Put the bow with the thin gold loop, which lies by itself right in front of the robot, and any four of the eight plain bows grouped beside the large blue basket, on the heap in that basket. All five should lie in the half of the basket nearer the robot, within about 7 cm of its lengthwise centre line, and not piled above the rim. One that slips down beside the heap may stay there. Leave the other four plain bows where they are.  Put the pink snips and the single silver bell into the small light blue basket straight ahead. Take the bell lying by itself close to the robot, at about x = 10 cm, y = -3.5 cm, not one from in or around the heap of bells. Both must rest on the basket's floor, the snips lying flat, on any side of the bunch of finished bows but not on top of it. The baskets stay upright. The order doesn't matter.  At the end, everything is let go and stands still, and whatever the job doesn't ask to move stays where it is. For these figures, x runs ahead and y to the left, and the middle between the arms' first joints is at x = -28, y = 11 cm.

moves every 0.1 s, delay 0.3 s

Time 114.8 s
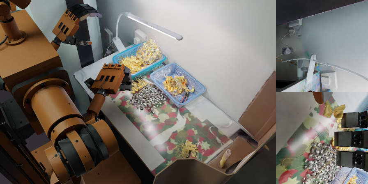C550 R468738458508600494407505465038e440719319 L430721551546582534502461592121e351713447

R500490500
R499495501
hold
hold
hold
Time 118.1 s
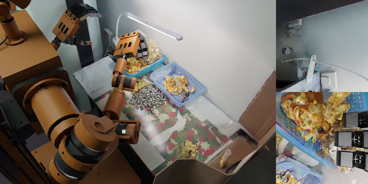C550 R494740515527596493412521458038e473705374 L430721551546582534502461592121e351713447

hold
hold
hold
hold
hold
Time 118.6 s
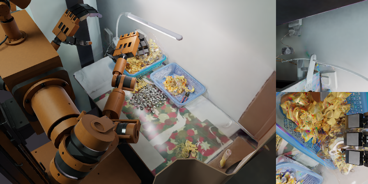C550 R493739516527596493412521457059e473705375 L430721551546582534502461592121e351713447

R500494500
R501488500
R500485500
R500488500
R498490497
R497489494
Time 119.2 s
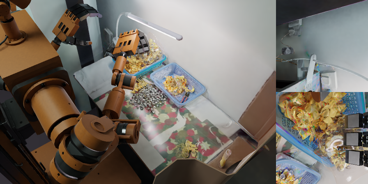C550 R493734516527596493412522457059e472705374 L430721551546582534502461592121e351713447

R497489493
R497489492
R496489492
R496490492
R496490493
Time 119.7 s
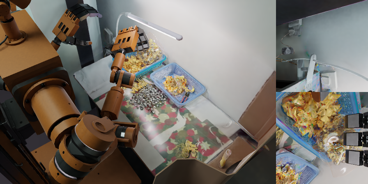C550 R492728514527596493412522457059e471706372 L430721551546582534502461592121e351713447

R498493495
R499497497
hold
hold
hold
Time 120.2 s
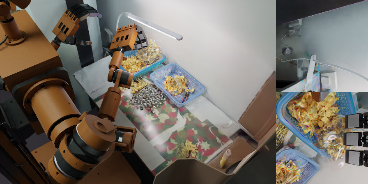C550 R490724511527596493412522457059e468708370 L430721551546582534502461592121e351713447

hold
R497501500501499500500e500501498
R487502499504499501500e493504494
R475503496507500504500e482508488
R469504491509503507500e472510483
R470505485510506508500e466510479
R472509477510510510500e463509475
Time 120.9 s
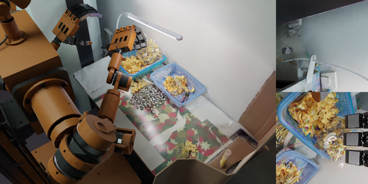C550 R484725509524597499411522459059e462710366 L430721551546582534502461592121e351713447

R480515468508515511500e460507473
R487523460505519513500e458503473
R491530453501521513500e460500474
R493534450496520513500e464497476
R493535451494518512500e469495480
